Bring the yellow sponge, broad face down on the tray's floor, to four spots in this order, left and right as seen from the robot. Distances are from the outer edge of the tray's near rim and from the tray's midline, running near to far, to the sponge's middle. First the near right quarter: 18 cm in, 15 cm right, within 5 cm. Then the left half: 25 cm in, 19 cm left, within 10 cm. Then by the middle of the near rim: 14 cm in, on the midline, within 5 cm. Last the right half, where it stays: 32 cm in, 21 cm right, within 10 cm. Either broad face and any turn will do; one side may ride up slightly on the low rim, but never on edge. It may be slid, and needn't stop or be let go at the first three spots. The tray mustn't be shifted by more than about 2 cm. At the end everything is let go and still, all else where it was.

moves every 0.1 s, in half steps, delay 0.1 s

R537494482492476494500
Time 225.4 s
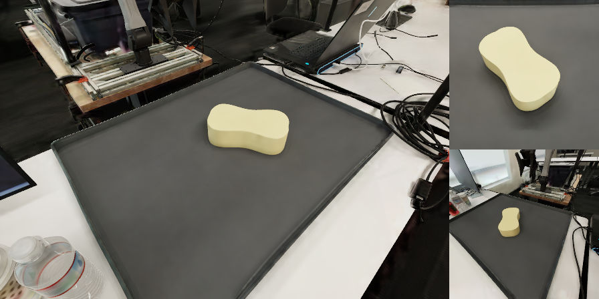C546 R471557417549567444425499433073

R574488465483454490500
R596514440488444493500
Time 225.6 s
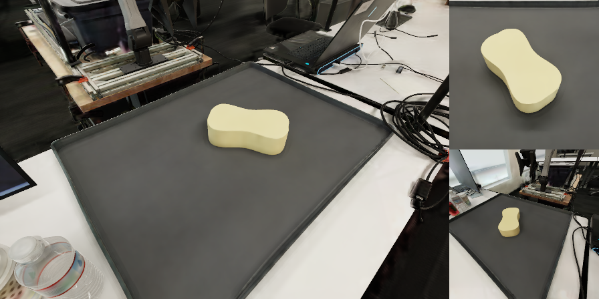C546 R472556417553565445428499430073

R599550419496446499500
R593584410504448507500
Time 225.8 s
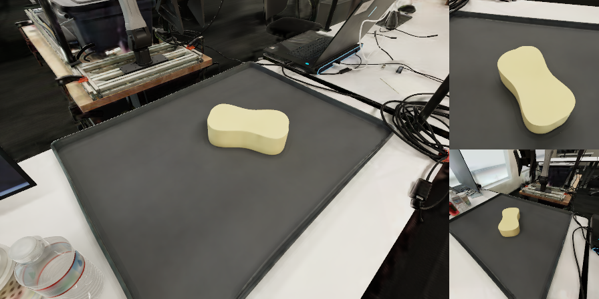C546 R480555412561561449438497422073

R586596416507450511500
R583594421508448508500
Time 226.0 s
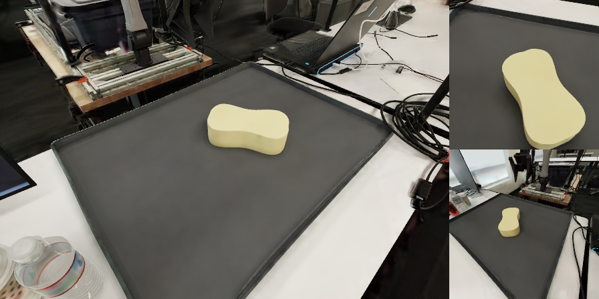C546 R486562404564564458446498416073

R580592426507448504500
R574598425507452504500
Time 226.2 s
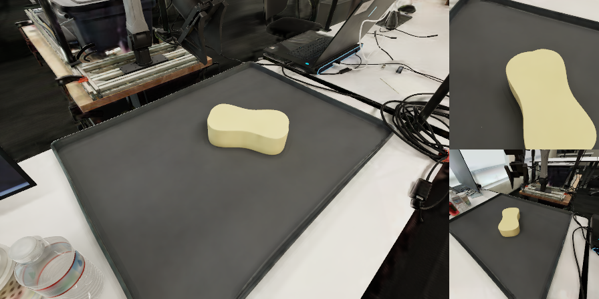C546 R493569397567566466456498410073

R568608427510456506500
R561608431510466506500
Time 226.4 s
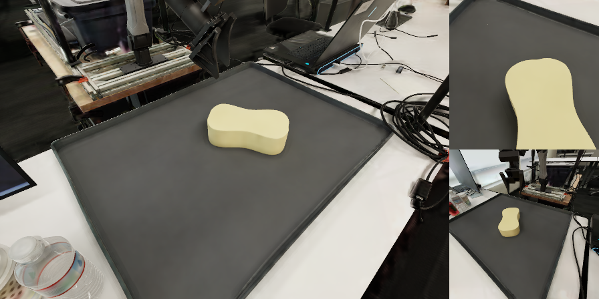C546 R500574390570566473466498406073

R550608438512474505500
R530592457512482507500
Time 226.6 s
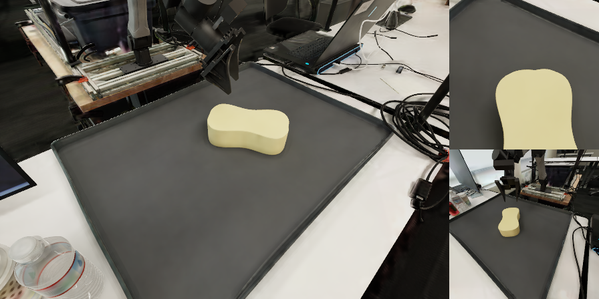C546 R506580382572566478474497404073

R519578468512488505500
R501560489514494507500
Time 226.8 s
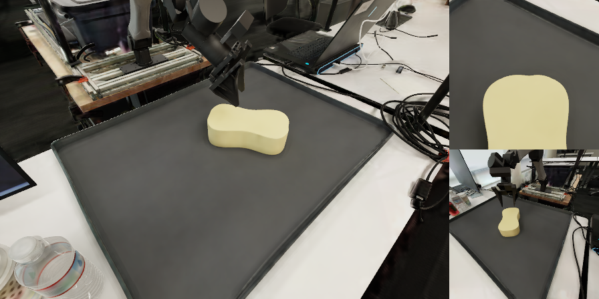C546 R510585377573566481477497403073

R495550503514496507500
R488546511514496507500
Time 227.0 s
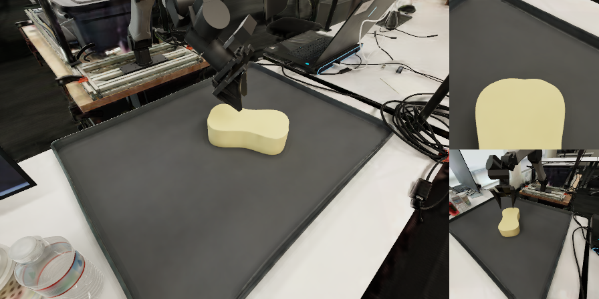C546 R511586375573565481478496403073

R487550514514496507500
R487550514514496507500
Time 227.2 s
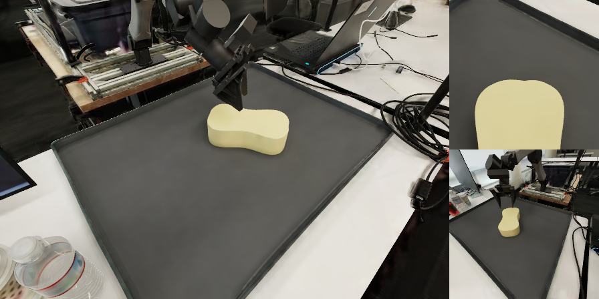C546 R511585375573565481478496402073

R486552512517498508500
R486550512515498509500
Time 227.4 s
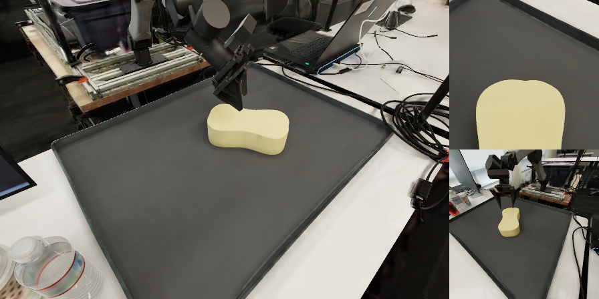C546 R511586375574565482479497402073

R490540511512498507500
R494518508507500502500
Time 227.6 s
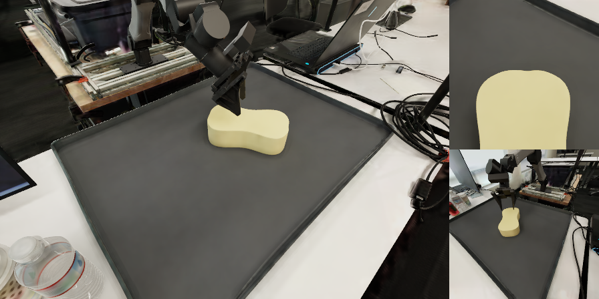C546 R510591376572568485479501402073

hold
R502490500
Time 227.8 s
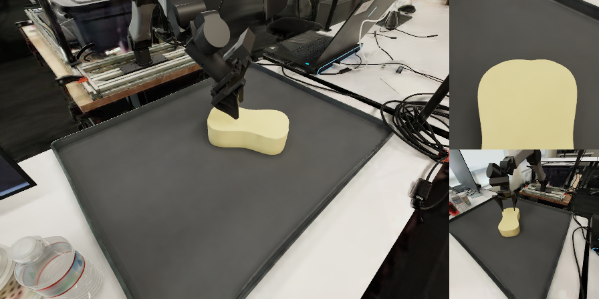C546 R509593377571569487480503402073

R501490498
R501492498
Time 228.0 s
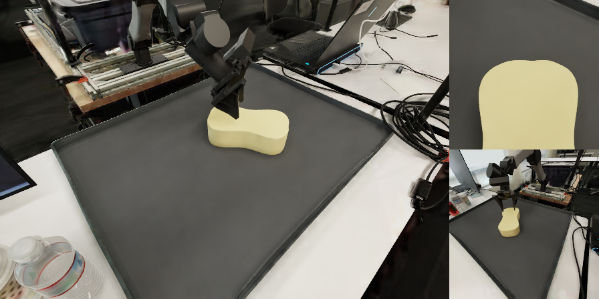C546 R509593377571569488480503402073

R501492498
R501492498
R501492498
R501492498
R501492498
R501490498
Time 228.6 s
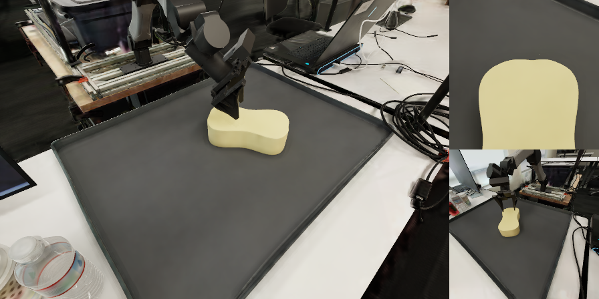C546 R509593377571569488480503402073

R501488498
R501488498
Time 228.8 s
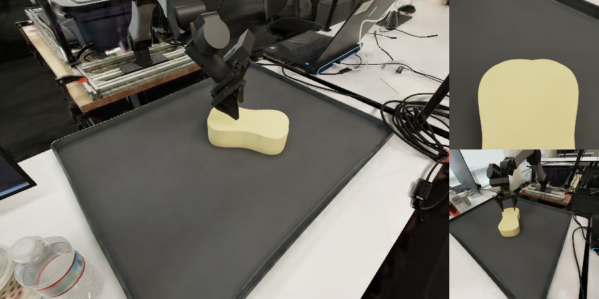C546 R509593377571569487480503402073

R500488498
R500490498
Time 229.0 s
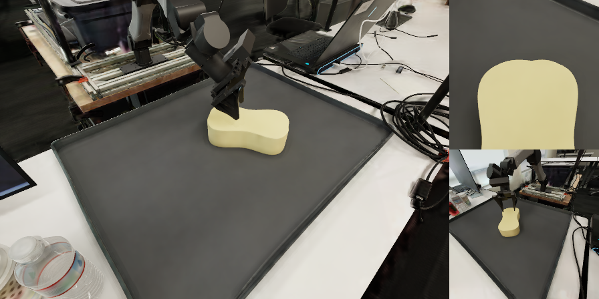C546 R509593377571569487480503402073

R520504497
R540520494
R540542494
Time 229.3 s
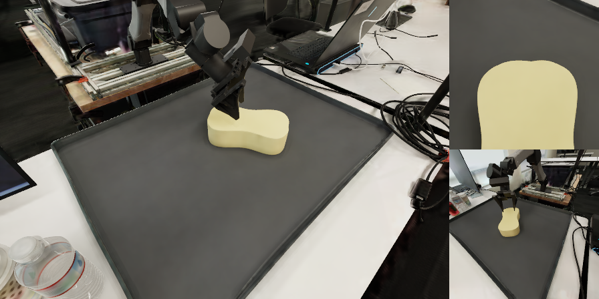C546 R510593377572569487479503402073

R538568494
R529592501
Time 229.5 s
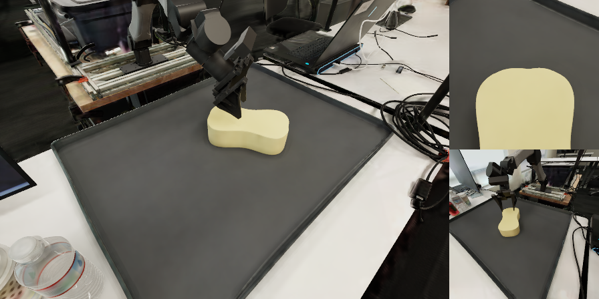C546 R512591376573566485479501402073

R519616510504502507500
R509616512507502511500
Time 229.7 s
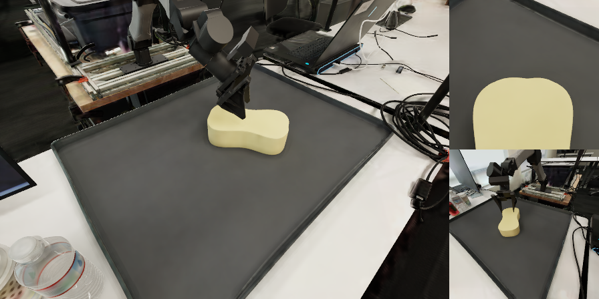C546 R514593375575565484479500402073

R509604510507502511500
R509580504504502509495
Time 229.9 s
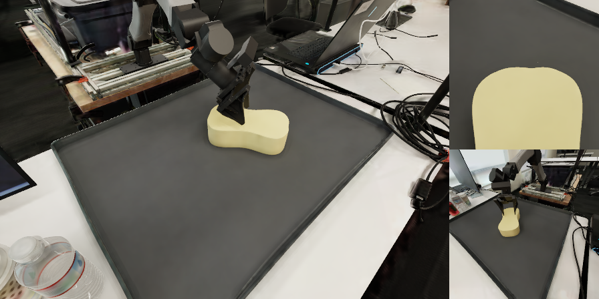C546 R513598376574565485479501402073

R509568504502500510495
R508566506504500509489
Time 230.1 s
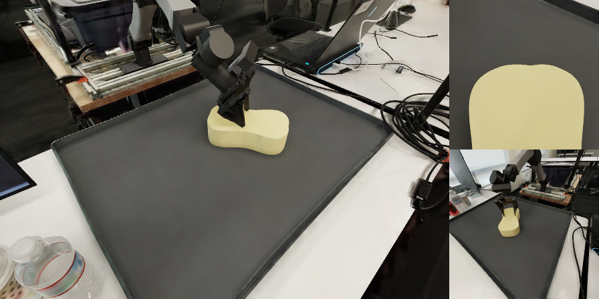C546 R514599376574565484478501402068

R504570509507500511489
R505570511507500511489
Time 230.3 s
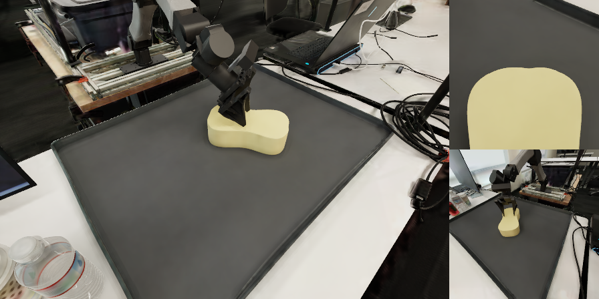C546 R514599375575564483478500402058

R503568512507500513489
R503562512507500513489
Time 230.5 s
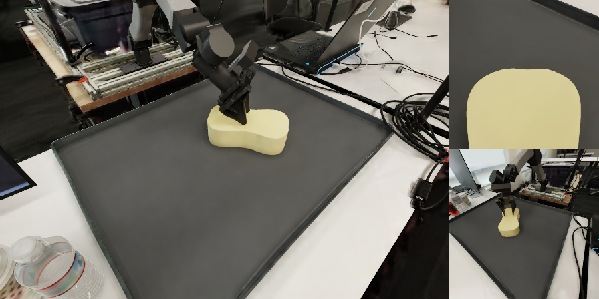C546 R514599375575564483478499402049

R501554510507500513489
R502554510509500512489
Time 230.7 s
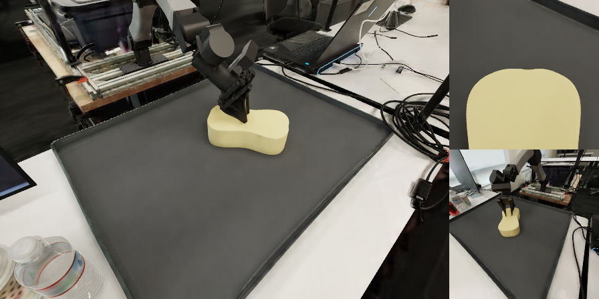C546 R514599375575564483478499402038

R502556510509500512489
R502556510507500513489
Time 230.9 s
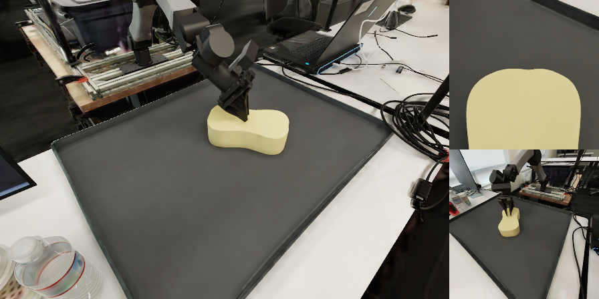C546 R514599375575564483478499402024

R502556510507500513489
R501556510509500512490
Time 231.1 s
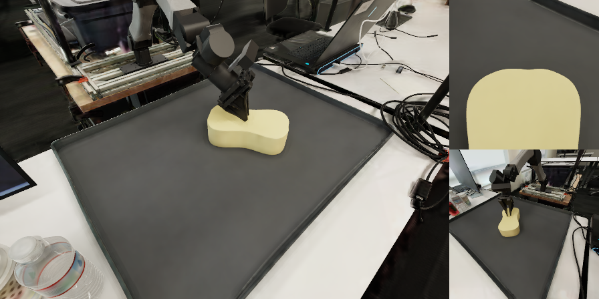C546 R514599375575564483478499402012

R502556510509500512495
R501552510507500513493
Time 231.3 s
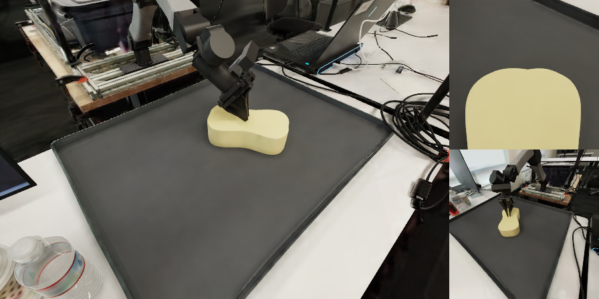C546 R515600375574565483478499402007

R497542513507500511500
R497530513506500507500
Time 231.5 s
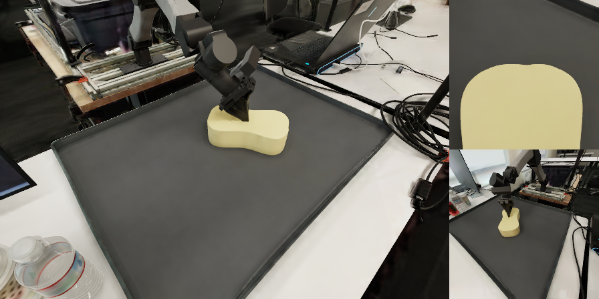C546 R515602375573566483478500403000

R497524513505498505500
R499492502502502501500
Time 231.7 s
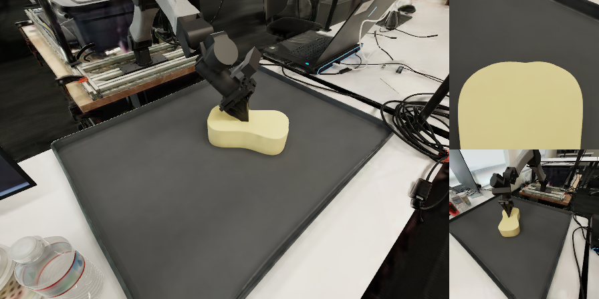C546 R515603375572567483477499403000

R498460492498506499500
R473450484495514495500
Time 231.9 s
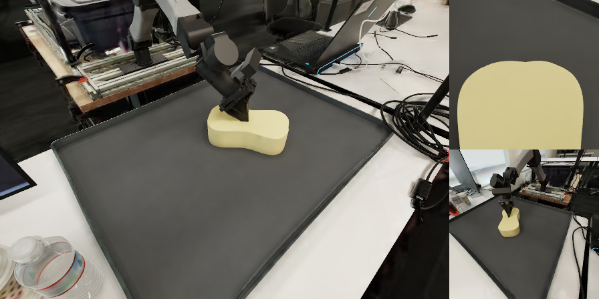C546 R515603375572567483477499403000

R448450476492520492500
R407458474494528493500
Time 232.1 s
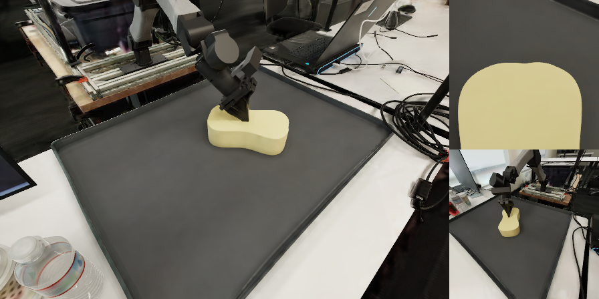C546 R515602375572567482476499403000

R368462476497534497500
R341466466498542499500
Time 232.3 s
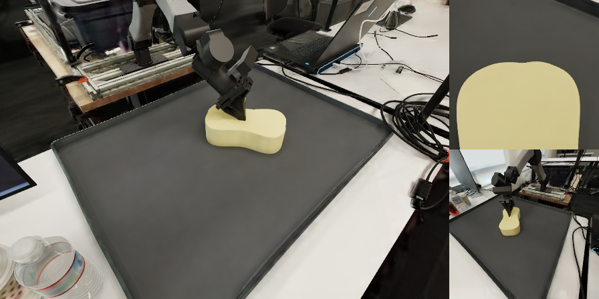C546 R511602376572567480473500404000

R329470459496546499500
R330472457493546498500
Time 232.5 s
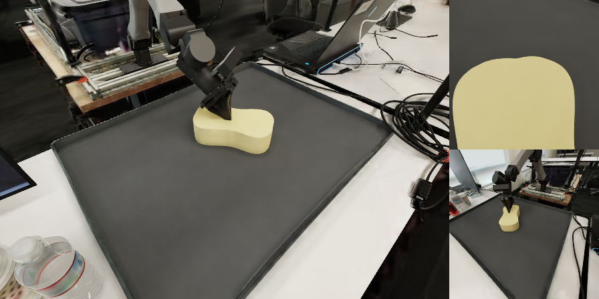C546 R500603376570568476466502406001

R333474460494546500500
R335472460492548500500
